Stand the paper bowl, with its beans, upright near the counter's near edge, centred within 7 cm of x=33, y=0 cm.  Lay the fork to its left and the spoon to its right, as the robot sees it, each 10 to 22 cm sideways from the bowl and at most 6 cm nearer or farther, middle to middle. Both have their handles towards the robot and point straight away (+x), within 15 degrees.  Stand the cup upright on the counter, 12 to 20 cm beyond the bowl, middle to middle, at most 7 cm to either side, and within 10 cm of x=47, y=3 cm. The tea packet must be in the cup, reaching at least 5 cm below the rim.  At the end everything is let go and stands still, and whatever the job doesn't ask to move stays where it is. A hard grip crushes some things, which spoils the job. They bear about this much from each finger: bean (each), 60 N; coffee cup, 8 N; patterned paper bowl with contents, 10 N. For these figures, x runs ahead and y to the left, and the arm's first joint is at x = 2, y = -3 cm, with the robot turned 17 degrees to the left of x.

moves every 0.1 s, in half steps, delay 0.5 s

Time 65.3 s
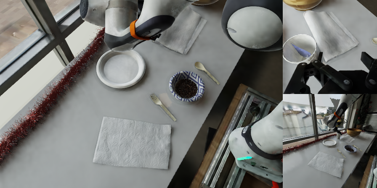C564 R510652403566562543556498417088e550547315

R468472541516490488500
R473472538515492490500
R481472534515492490500
R485470533515494491500
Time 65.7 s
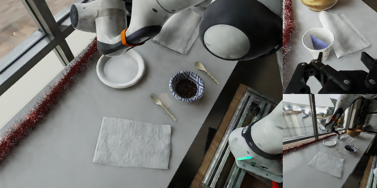C564 R502654408564557551564498423088e544553316

R486470531515494491500
R486470531515494491500
R486470531515494491500
R490470528514496493500
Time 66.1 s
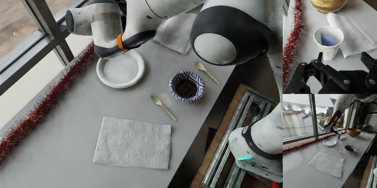C564 R497654411562554556568498427088e541557316

R495470526512498493500
R500470523512500495500
R503470521512500495500
R503468519512500495500
